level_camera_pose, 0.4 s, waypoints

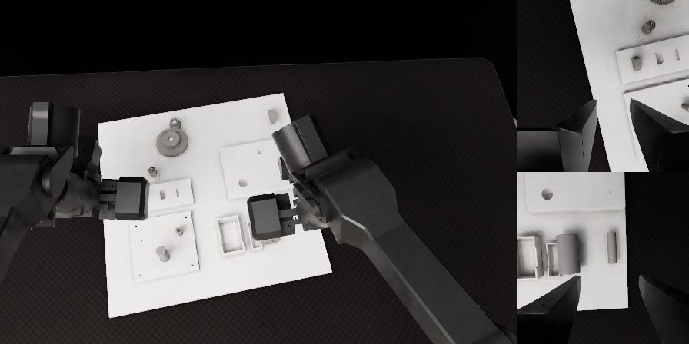R 81 651 239, -4 96 28, 99 -1 17, 49. L -249 666 261, 0 96 28, 100 0 -3, 28. Camera 778, 1 90 43, 100 -1 0
R520663310496596528599499517049 L438667315500596528600500497028

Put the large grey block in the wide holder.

R506677313498600506598500521049 L421663326496597526599500514028
